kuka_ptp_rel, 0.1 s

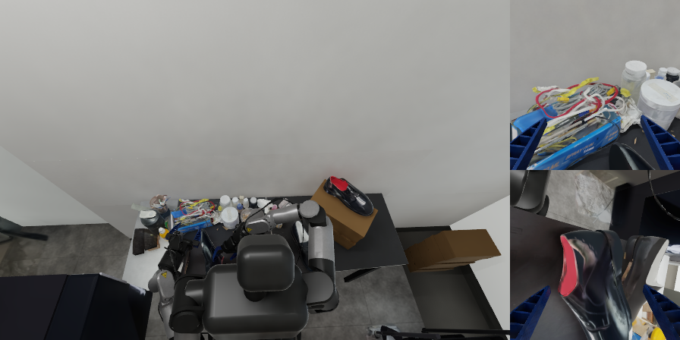R joints -91 -32 94 -99 61 -35 -45, 201 146 129, -38 55 -74, -20 74 65, 101. L joints 29 9 30 -131 -98 -49 -31, 340 311 195, 92 -28 -26, -29 -96 0, 102. Camera -86 12 1352, 55 -3 -84, -4 -100 1

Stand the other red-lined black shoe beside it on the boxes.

R: PTP_REL {A1 1.05, A2 0.26, A3 -0.60, A4 0.37, A5 0.16, A6 -0.25, A7 -0.08}
R: GRIP(102.2)
